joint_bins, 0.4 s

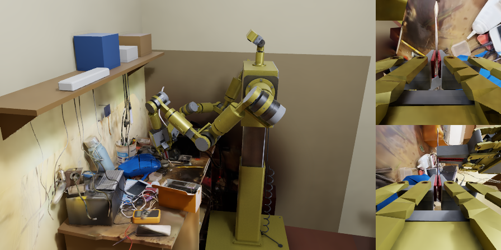R joints -67 94 -143 83 47 -39 57, 510 112 156, 23 88 -41, 11 39 91, 2. L joints -127 -110 104 -84 -20 121 -162, 474 164 152, -11 -39 -92, 77 55 -32, 4. Camera 126 1768 928, 13 -93 -34, -99 -14 0

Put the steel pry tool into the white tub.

128 128 128 128 128 128 128 0 128 128 128 128 128 128 128 136
